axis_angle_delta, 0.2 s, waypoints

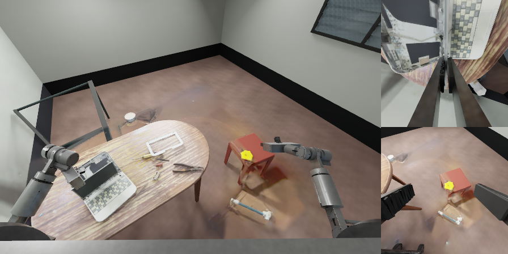R 698 -493 209, 71 3 -70, 2 -100 -2, 96. L 458 599 205, 2 10 -99, -67 -74 -9, 4. Base. Camera 60 0 1040, 69 1 -72, 0 -100 -1

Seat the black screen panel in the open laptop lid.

right position: 0.0 0.0 0.0
left position: 1.8 1.8 0.1; rotation: -0.77 0.63 -0.03 7.6; gripper: 0.0
base: 0.0 0.0 0.0
